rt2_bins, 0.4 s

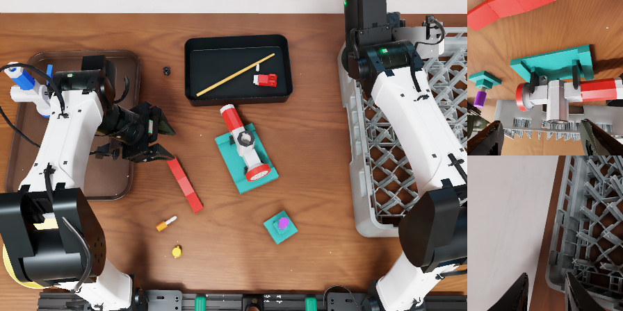R 505 -266 263, 63 -57 -53, -73 -19 -66, 24. L 317 177 155, -1 -60 -80, 100 6 -6, 51. Camera 29 38 898, 34 1 -94, 1 -100 0

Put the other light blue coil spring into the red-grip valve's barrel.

0 128 129 128 128 128 129 187 118 166 123 149 131 138 110
